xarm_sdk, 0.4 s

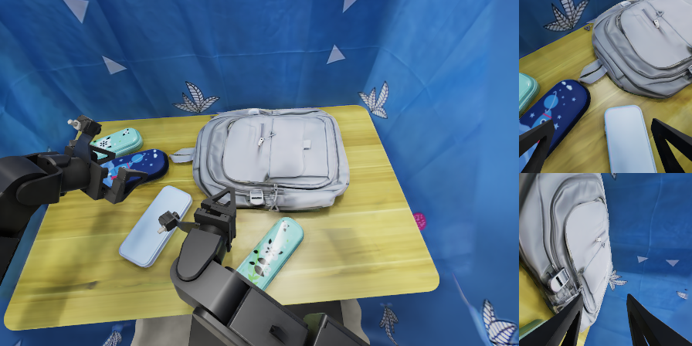R 413 91 150, 92 -25 -30, 29 -8 95, 43. L 477 317 177, 60 -38 -71, -52 -85 1, 99. Base. Camera 217 24 599, 50 1 -87, 1 -100 -1
right.set_servo_cartesian([413.3, 90.9, 149.9, 107.7, -0.1, 74.9])
right.set_gripper_position(368)
left.set_servo_cartesian([476.9, 317.3, 177.2, 178.9, -44.8, -30.7])
left.set_gripper_position(843)
base.move(0.0, 0.0, 0.0)

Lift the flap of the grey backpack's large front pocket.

right.set_servo_cartesian([413.3, 90.9, 149.9, 107.7, -0.1, 74.8])
right.set_gripper_position(370)
left.set_servo_cartesian([476.8, 317.3, 177.0, 178.9, -44.8, -30.7])
left.set_gripper_position(850)
base.move(19.4, -2.1, 0.8)
